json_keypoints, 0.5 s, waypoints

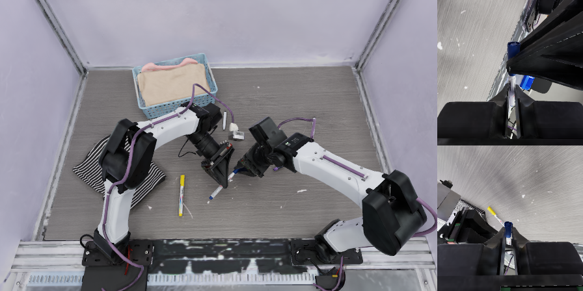R 231 -60 118, 33 37 -87, -56 -66 -50, 12. L 185 -13 113, -57 -64 -52, -34 -39 86, 9. Camera -159 -9 949, 49 1 -87, 0 -100 -2
{"right": {"points": [191.9, -104.9, 222.4, 240.1, -49.4, 126.2, 222.0, -70.9, 110.1]}, "left": {"points": [252.9, 63.7, 174.5, 179.8, -18.9, 125.0, 189.8, -7.6, 100.1]}}

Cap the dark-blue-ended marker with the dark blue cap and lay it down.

{"right": {"points": [187.2, -103.8, 224.6, 224.6, -47.4, 125.0, 213.5, -60.8, 115.3]}, "left": {"points": [256.6, 60.3, 175.7, 187.1, -22.8, 123.1, 194.4, -15.7, 106.0]}}
